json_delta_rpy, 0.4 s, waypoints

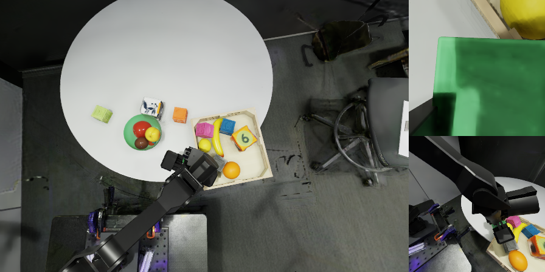R 326 -253 127, 47 1 -88, -36 -91 -20, 48. Camera 262 -305 870, 21 0 -98, 0 -100 0

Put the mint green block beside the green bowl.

{"arm": {"position": {"x": -8.1, "y": 140.1, "z": -35.4}, "rotation": {"roll": -0.3, "pitch": -0.9, "yaw": 18.8}, "grip": 0.07}}
